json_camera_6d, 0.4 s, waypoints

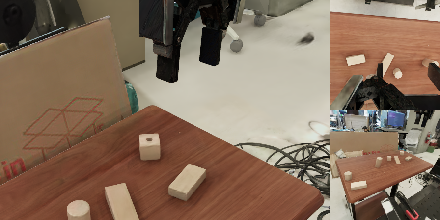R 24 -44 554, -7 91 40, -61 28 -74, 69. Camera 508, 0 -84 -54
{"arm": {"position": [0.024, -0.044, 0.554], "rotation": [0.786, 0.303, -0.539, -0.614, 0.276, -0.739], "gripper": 0.069}}

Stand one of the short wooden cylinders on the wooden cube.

{"arm": {"position": [-0.048, -0.008, 0.600], "rotation": [0.912, 0.217, -0.349, -0.409, 0.400, -0.820], "gripper": 0.063}}
